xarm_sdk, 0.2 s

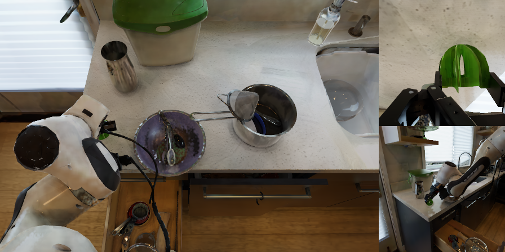R 699 240 57, 54 10 -84, -19 98 -1, 57. Camera 377 -19 684, 46 -1 -89, -1 -100 0
arm.set_servo_cartesian([699.1, 240.4, 56.7, -179.5, 33.1, -168.9])
arm.set_gripper_position(549)

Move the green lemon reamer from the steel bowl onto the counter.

arm.set_servo_cartesian([703.5, 243.1, 44.9, -180.1, 34.1, -168.9])
arm.set_gripper_position(168)
